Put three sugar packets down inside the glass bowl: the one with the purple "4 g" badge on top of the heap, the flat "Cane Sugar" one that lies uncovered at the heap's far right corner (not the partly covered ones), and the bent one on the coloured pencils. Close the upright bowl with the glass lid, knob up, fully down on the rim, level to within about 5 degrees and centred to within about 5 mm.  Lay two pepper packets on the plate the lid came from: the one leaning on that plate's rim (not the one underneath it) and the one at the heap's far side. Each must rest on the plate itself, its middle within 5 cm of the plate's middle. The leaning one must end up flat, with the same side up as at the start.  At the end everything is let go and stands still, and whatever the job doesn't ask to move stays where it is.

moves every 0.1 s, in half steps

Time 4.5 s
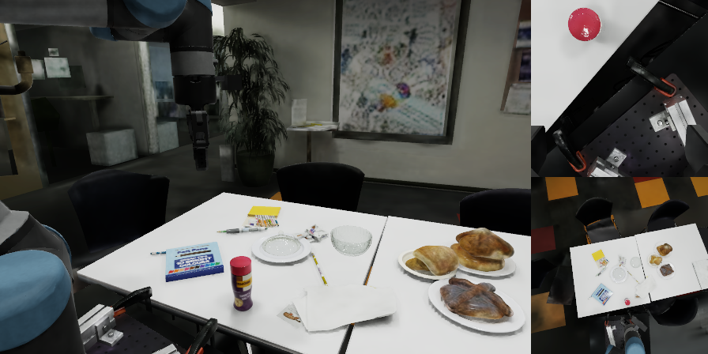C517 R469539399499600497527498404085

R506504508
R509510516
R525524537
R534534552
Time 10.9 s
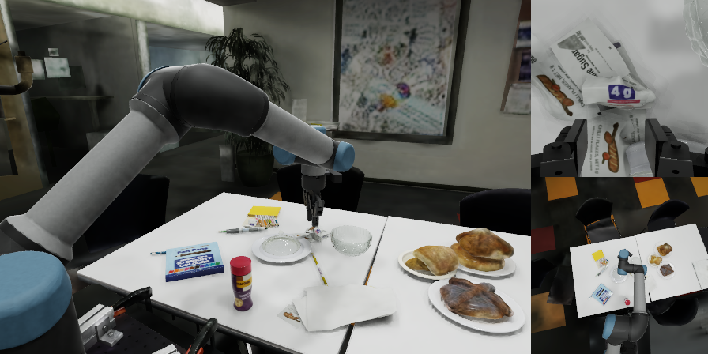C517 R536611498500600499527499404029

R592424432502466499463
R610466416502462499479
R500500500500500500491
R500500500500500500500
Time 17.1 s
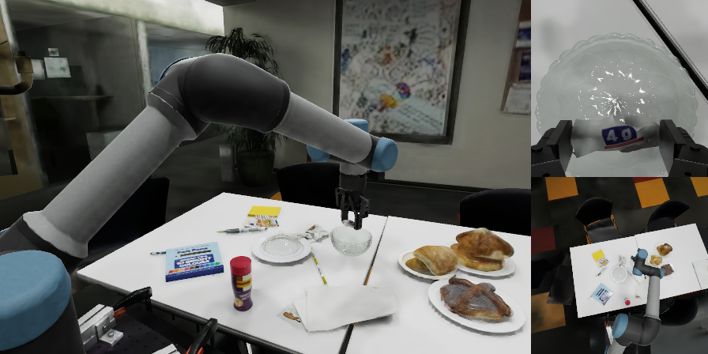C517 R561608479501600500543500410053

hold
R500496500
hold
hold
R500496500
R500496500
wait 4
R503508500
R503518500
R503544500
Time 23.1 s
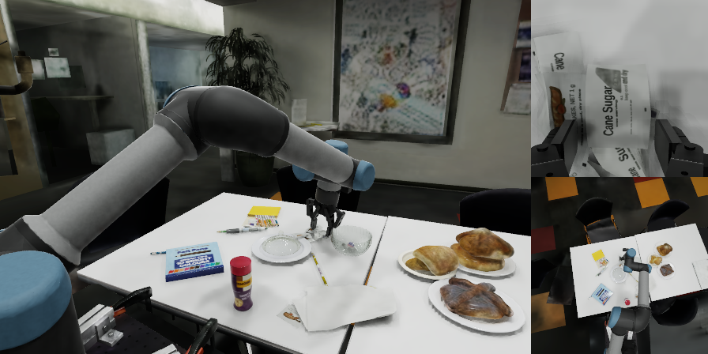C517 R542625504487599511577517439049

R502502499500500500481
R502500499500500500487
R502502499500500500487
R500502500500500500492
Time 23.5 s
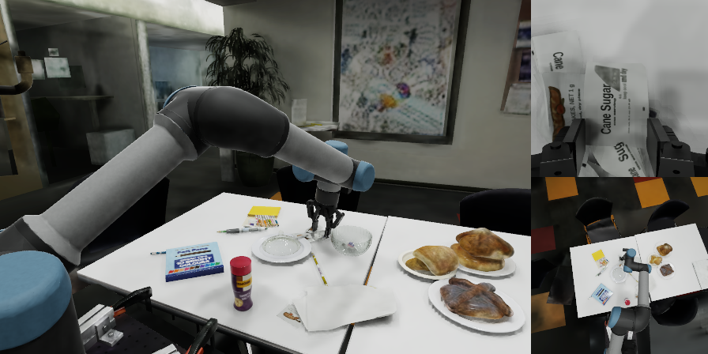C517 R542625504487599511577517439038

R500500500500500500492
R502500499500500500492
R502490499
R500480500
R500452500
R503428500
R517396482494522495490
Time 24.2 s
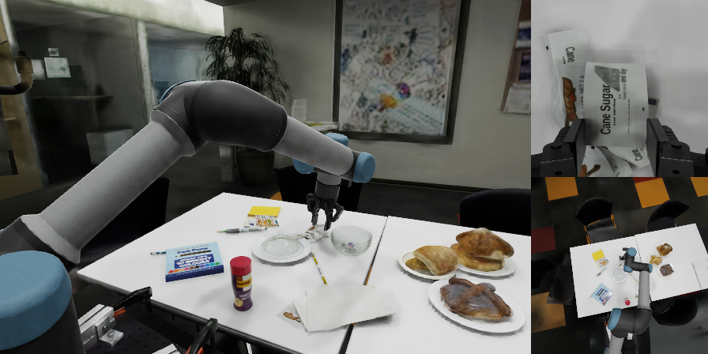C517 R541617503487599510577516438037

R531380465490542490490
R560412426485564486490
R578458400484570485490
R580498396486560488490
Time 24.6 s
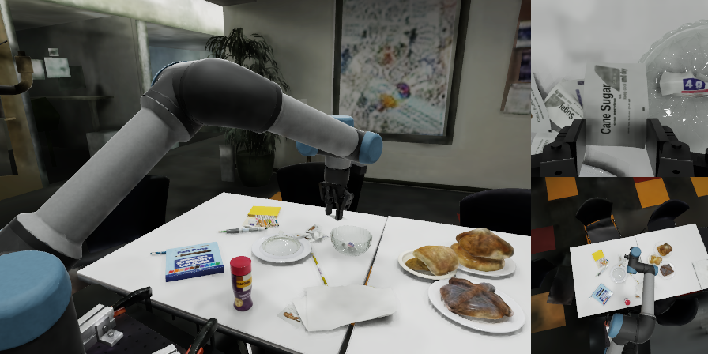C517 R552606490497600503549504413037

R567504413491544492490
R544504442496520495490
R531500462499508498490
R515496484
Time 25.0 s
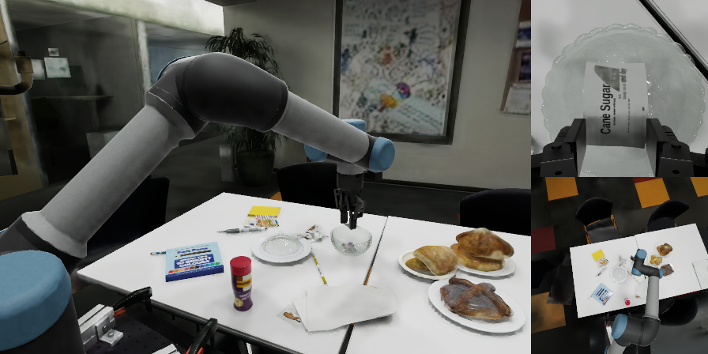C517 R559608479500600500537500407037

R508494491
R502494499
R502492499
R503492500
R503492500
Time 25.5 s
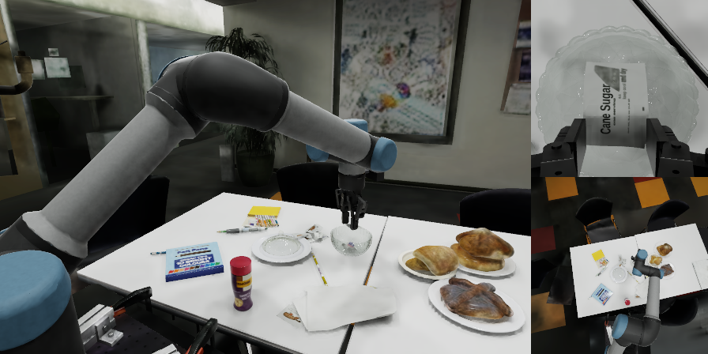C517 R560607479500600500537500407037

R503494500
R502496499
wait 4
R500506500
R500514500
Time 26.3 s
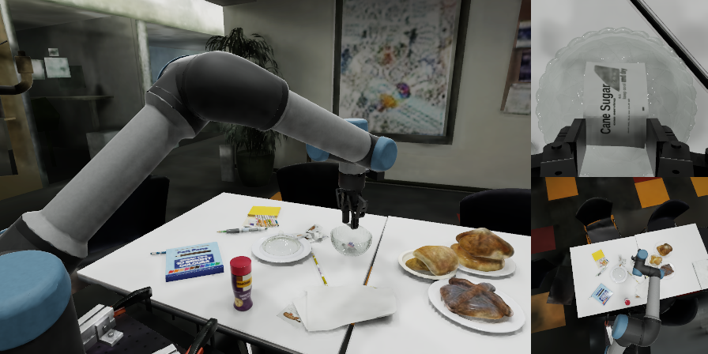C517 R560607479500600501537500407037

R500536500
R500558500
R499568498
R498564497
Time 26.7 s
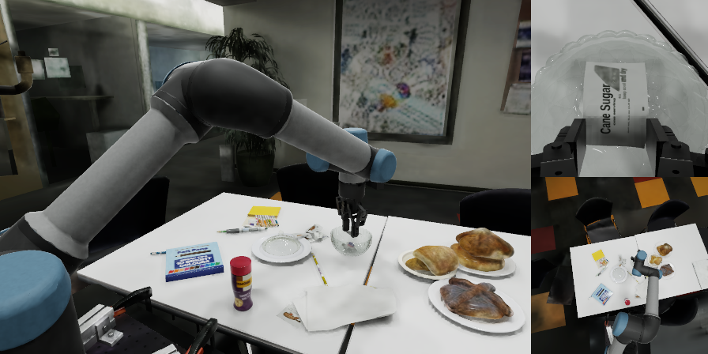C517 R561615479501600501537501407037

R498548497
R496536498
R496522498
R496516498
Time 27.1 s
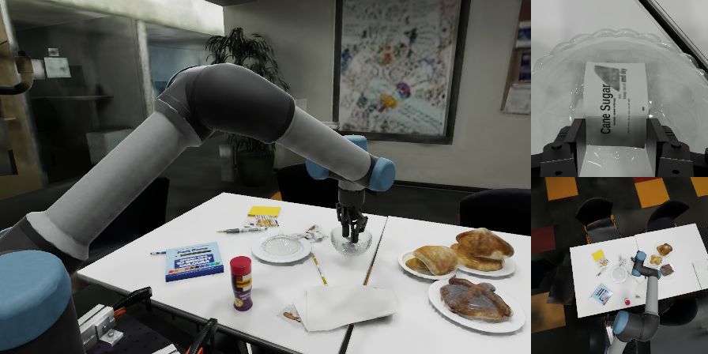C517 R560619479501600501537501407037

R497512500498500501514
R497512500498500501511
R499508498498500501511
R497504500
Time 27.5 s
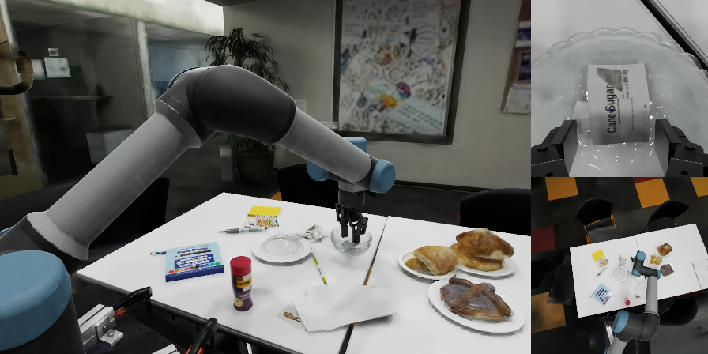C517 R560620479500600500537500407048

hold
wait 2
R500490500
R500478500
R498448501
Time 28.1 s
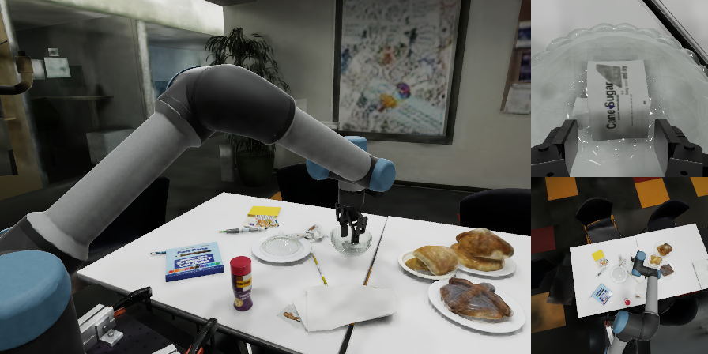C517 R560619478500600500537500407048

R500422503
R473400520502504499500
R447394537502508499500
R408426561500520497500
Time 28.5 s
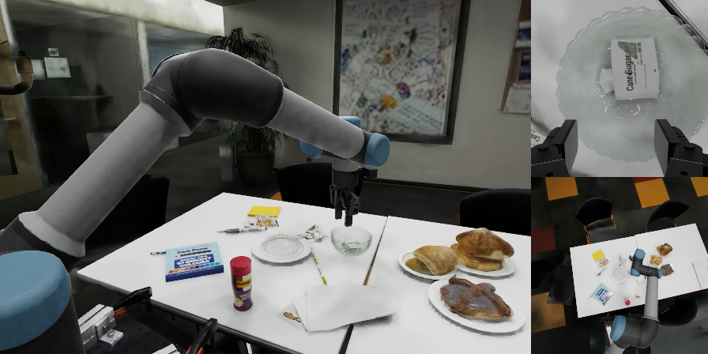C517 R555605481500600500535500406048

R389460572500530497500
R374488581502538499500
R372488580502540499500
R372490580502540499500
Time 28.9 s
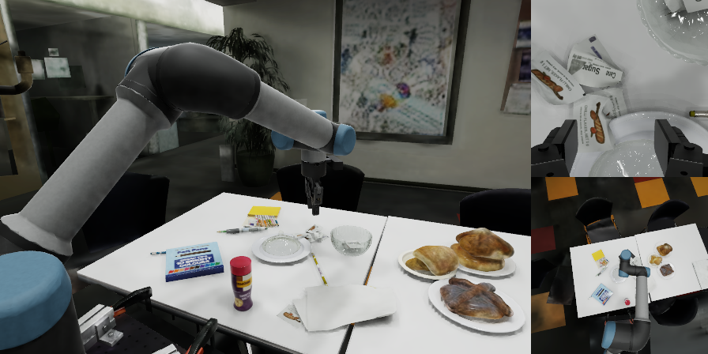C517 R531602496500600500511500401048

R372490580500540500500
R375490580500540500500
R374492581500540500500
R375504580502540499500
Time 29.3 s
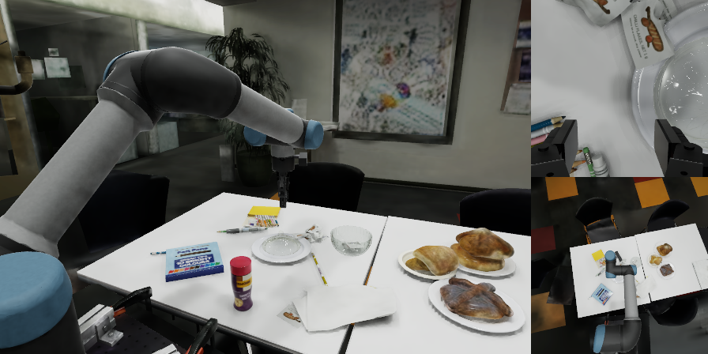C517 R508601511500600499485499401048

R374514579502540499500
R383534574500536500500
R390550569500530500500
R412558556500518500500
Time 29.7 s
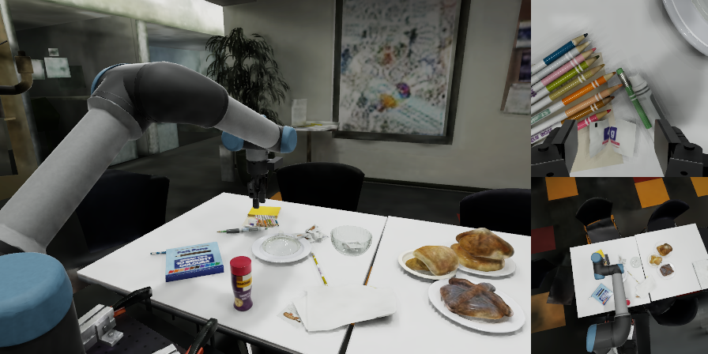C517 R487608524500600499464499407048

R427552546500510500500
R455536531
R469524523
R487508510
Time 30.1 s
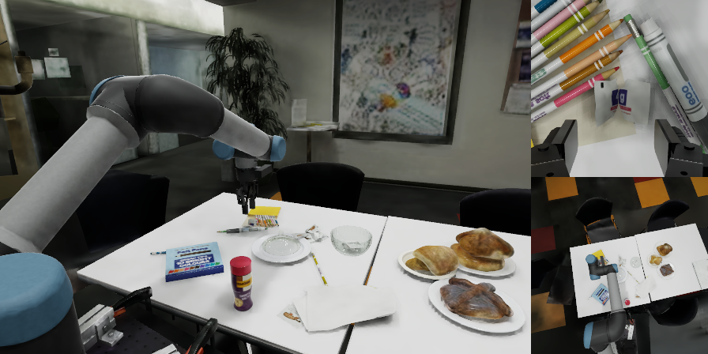C517 R479615529500600499462499408048

R495502506
hold
R500496503
R500496503
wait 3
R500504497506500498505
R501510492509502496505
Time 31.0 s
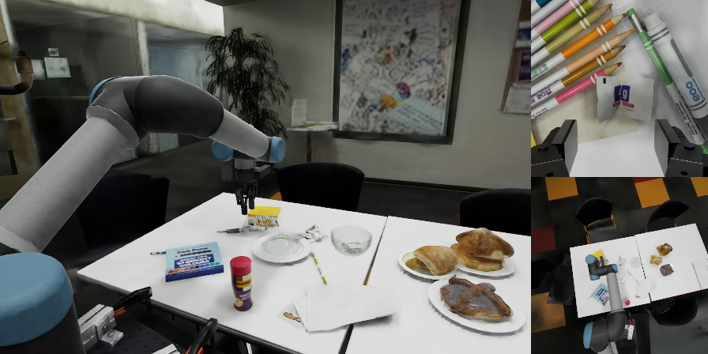C517 R478616529501600501462501408051

R505530486521506492505
R506542485530508487500
R506546488524506489500
R505538494511502494500
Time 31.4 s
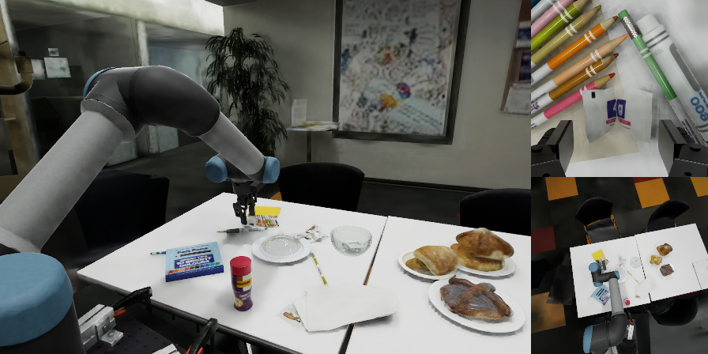C517 R478623527507599515459517410053

R504524499
R503520498
R502512496
R502510496
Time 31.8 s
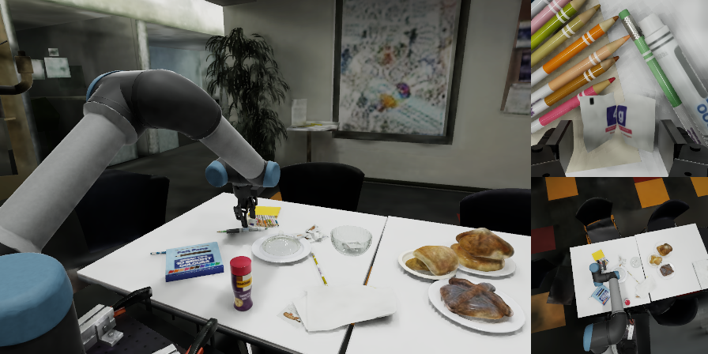C517 R479626528508598516459517410053

R502506496
R502504496
R502504496498500501493
R503504498498500501493
R502504499500500500481
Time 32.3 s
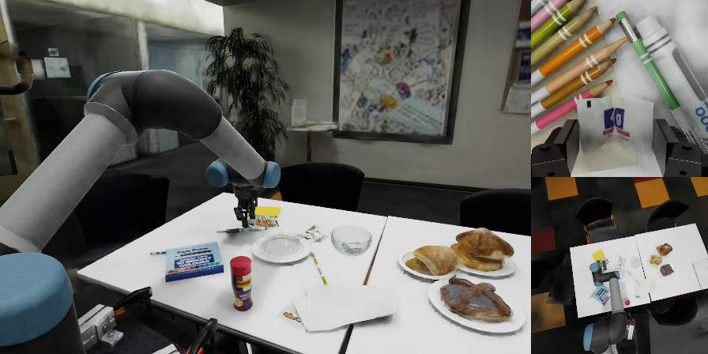C517 R479626527507599515459517410046

R500502500500500500487
R500500500500500500488
R500500500500500500493
R500500500500500500493
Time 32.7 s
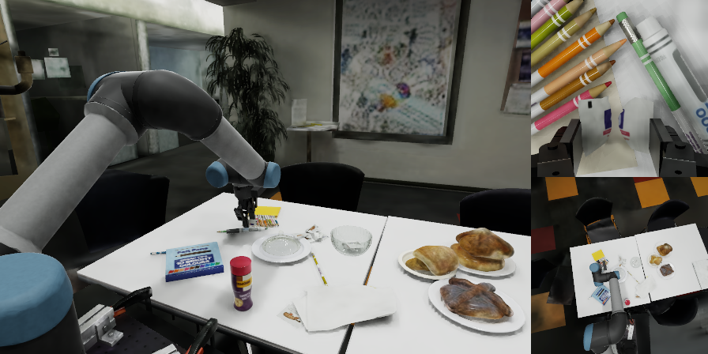C517 R479626527507599515459517410040

R500500500500500500493
hold
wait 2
R500492500
R500482500
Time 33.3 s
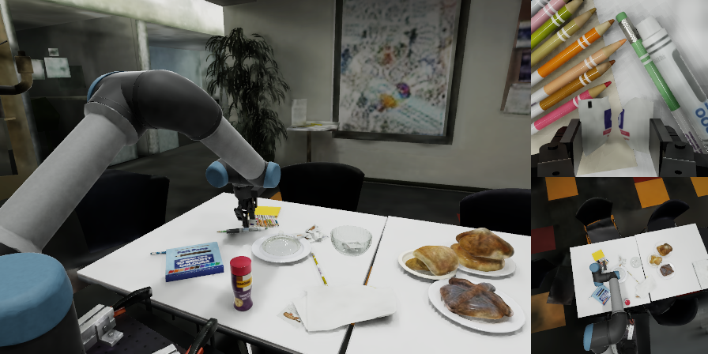C517 R479626527507599515459517410040

R500454500500500500460
R500430500
R509394496
R518372491
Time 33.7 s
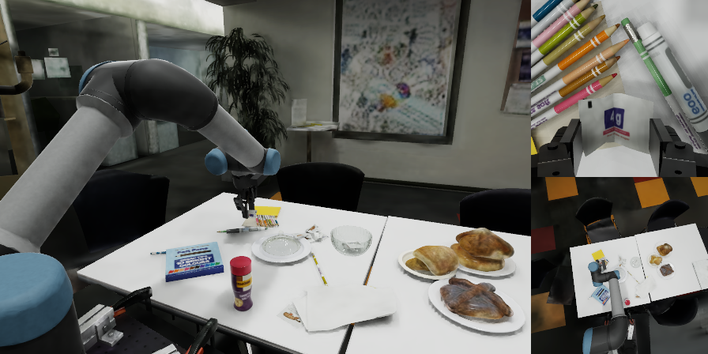C517 R479617527507599515459516410040

R560382470497500500490
R593406451494500502490
R626450431492500503490
R632472429494500505490
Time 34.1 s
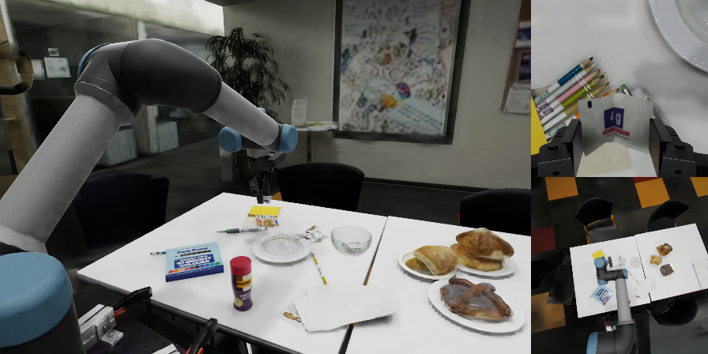C517 R497600517505599511459512410040

R637490426494500502490
R635490427494500502490
R636490424494500502490
R636490424494500505490
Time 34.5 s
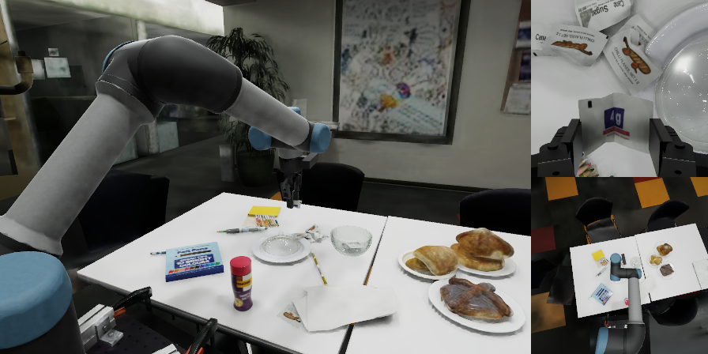C517 R521599503503600506459507409040

R636496424492500503490
R634500425492500503490
R632512427492500503490
R629520429495500504490
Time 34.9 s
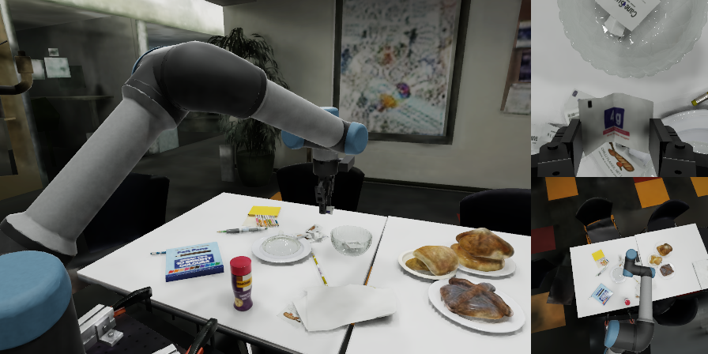C517 R546600490501600502459502409040

R607532440
R587536450
R556530468
R540520480
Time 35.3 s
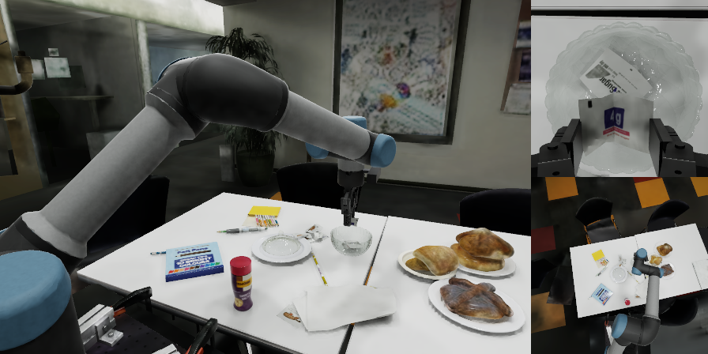C517 R560605481501600501459501409040

R517508492
R508504497
hold
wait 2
R502512499
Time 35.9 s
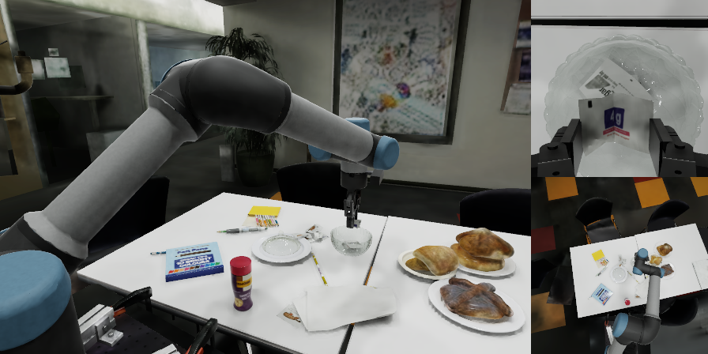C517 R562607481501600501459501409040

R502524499
R502550499
R500568500
R500562500
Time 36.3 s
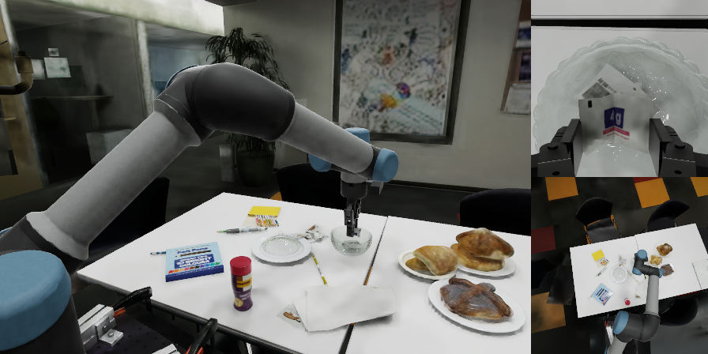C517 R562615481501600501459502409040

R499544498
R499520498
R499510498
R499502498498500501514
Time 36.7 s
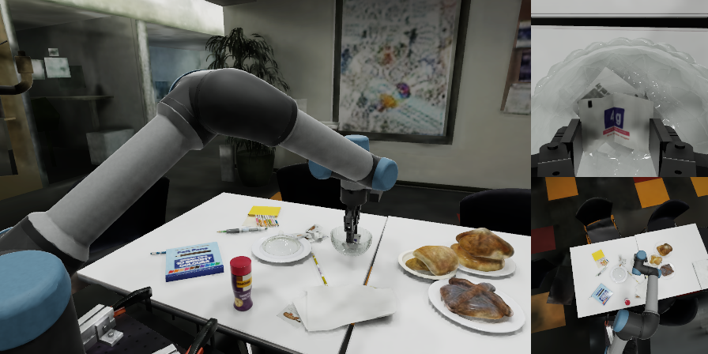C517 R562619481501600501459501409040

R499502498498500501511
R500502500498500501511
R500502500500500500507
hold
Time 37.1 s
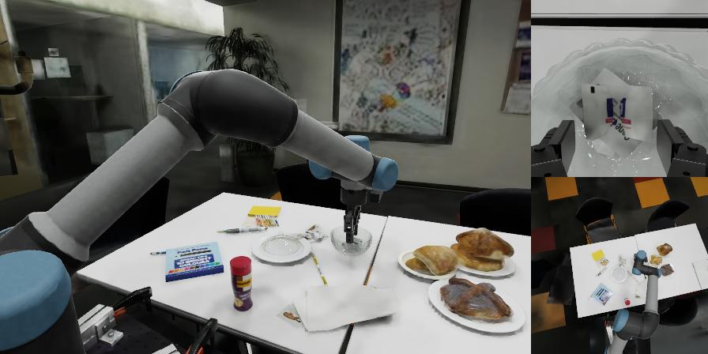C517 R562620480500600501459501409051

hold
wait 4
R500488500
R500478500
R498450501
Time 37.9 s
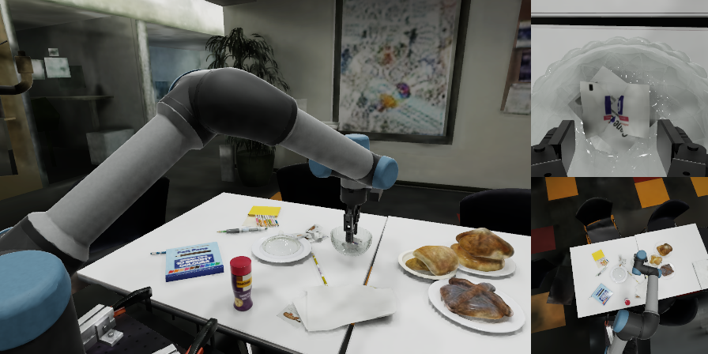C517 R562618480500600500459501409051

R498430501
R471410504500498500489
R442406506500496500489
R397434509499492498489
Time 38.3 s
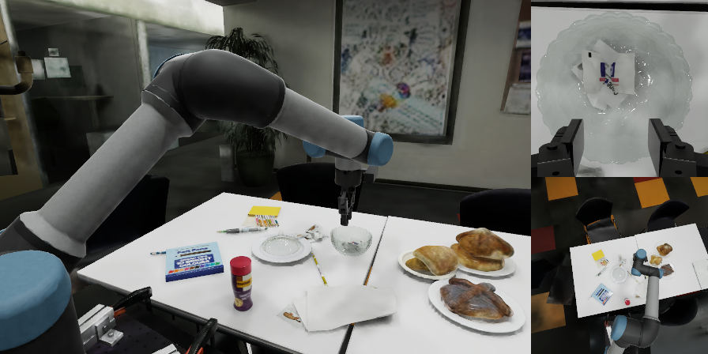C517 R555603481500600500460500408040

R374466511499490498500
R357494512500490500500
R358498513502490499500
R361510511502490499500
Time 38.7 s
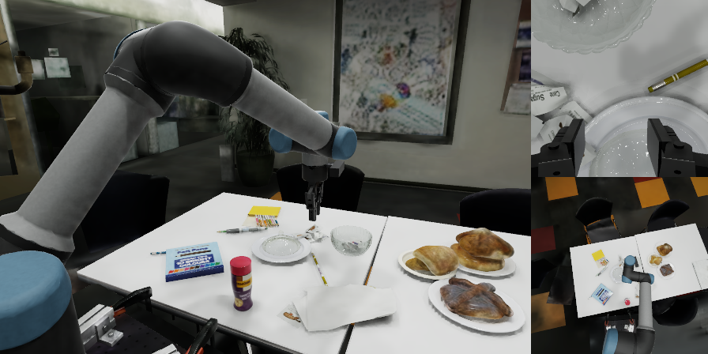C517 R530601483500600500466500406040

R367516512502490499500
R390518509500492500500
R407516509
R440512507
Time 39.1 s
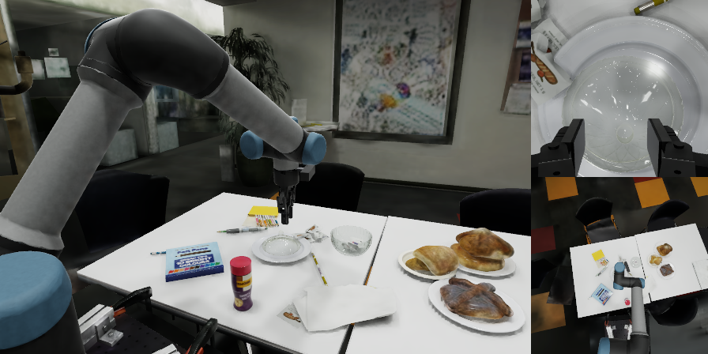C517 R511605484501600500470500405040

R458508504
R481502502
R490500500
hold
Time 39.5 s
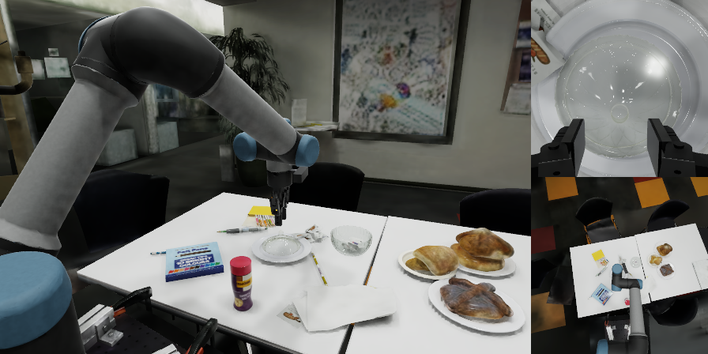C517 R508606485501600500470500405040

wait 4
R500510497
R499520496
R499540496
R500554497
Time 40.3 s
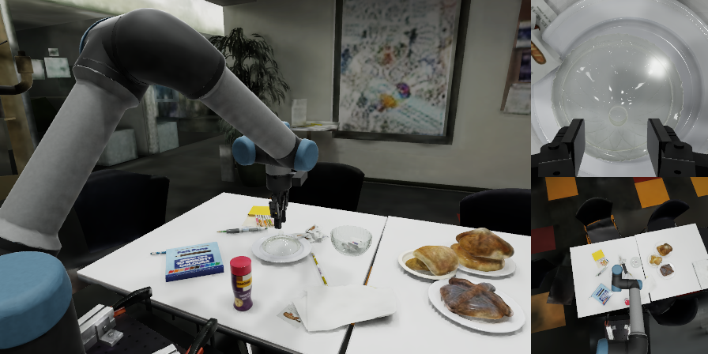C517 R507609484501600501470501405040

R502550499
R502536499
R500520497
R500514497
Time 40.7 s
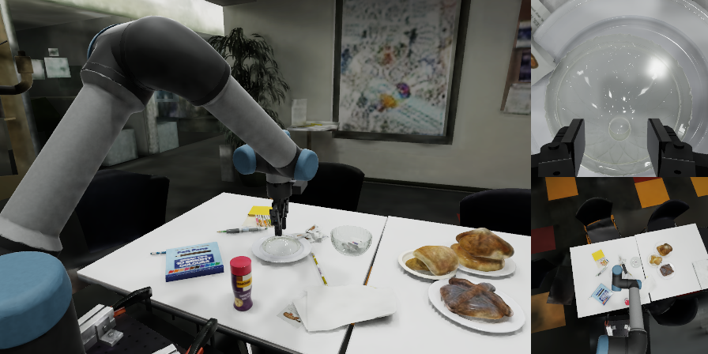C517 R507614484501600501470501405040

R500508497498500501481
R500508497498500501481
R500508497498500501469
R502508499500500500484
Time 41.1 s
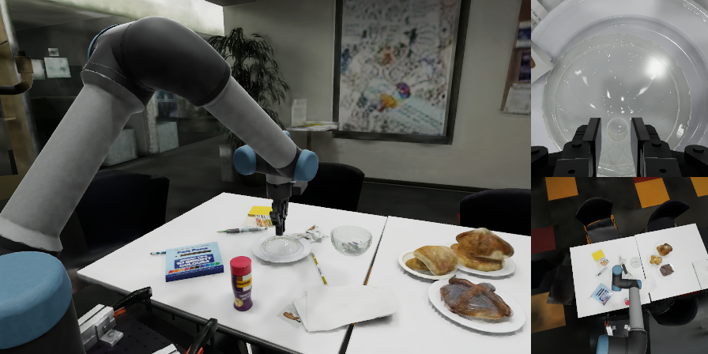C517 R507615484501600500470501405020

R502506499500500500487
R502504499500500500493
R500504497498500501493
R500504497498500501493
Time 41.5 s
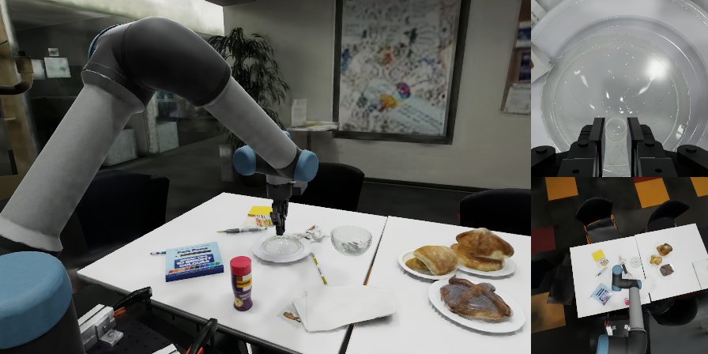C517 R507615484501600501470501405014

R500504497
R500504497
R500504497
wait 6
R498496497500500500486
R495488494
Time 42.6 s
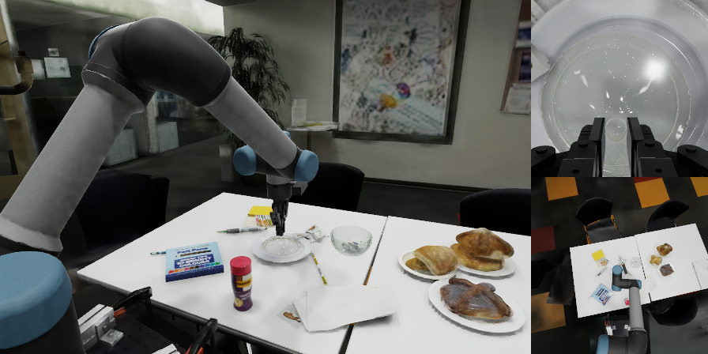C517 R507615484501600500470501405014

R491468492
R490448493
R495416494
R499396496
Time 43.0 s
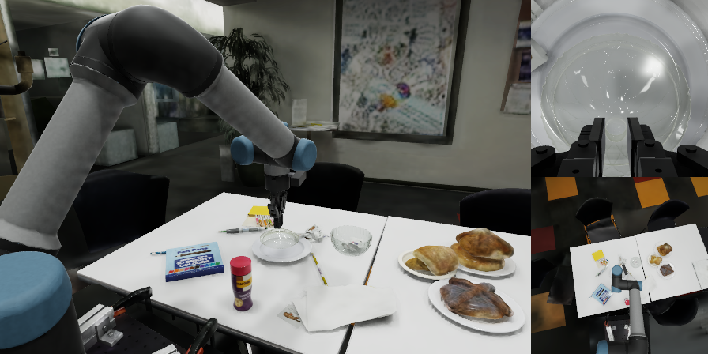C517 R506605482500600500470500405014

R545402497502506499490
R588422497502510499490
R625456497502516499490
R629478496502516499490
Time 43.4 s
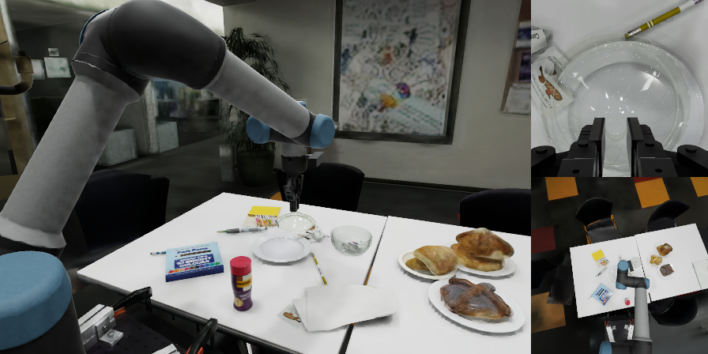C517 R521594481501600500464500407014

R634494495500516500490
R635494494500514500490
R632498497500514500490
R628504495502514499490
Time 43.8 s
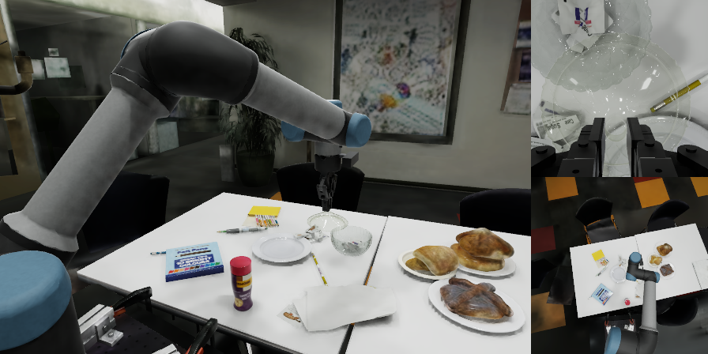C517 R545594480500600500455500411014

R606512496502510499490
R588518494
R556516498
R539512499
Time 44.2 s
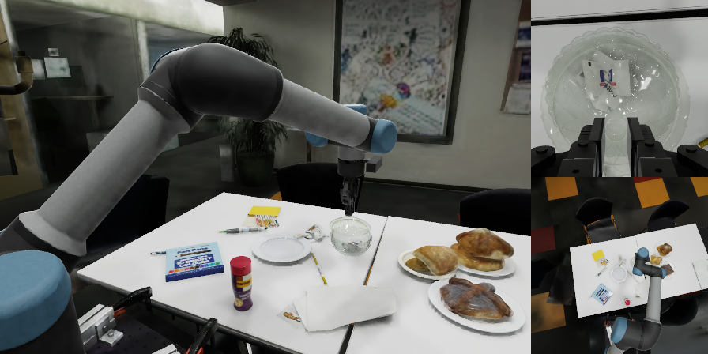C517 R560598479501600500453500412014

R516504501
R507498500
R501494502
R501494502
R501494502
R501494502
R501494502
R501496502
R501496502
R501496502
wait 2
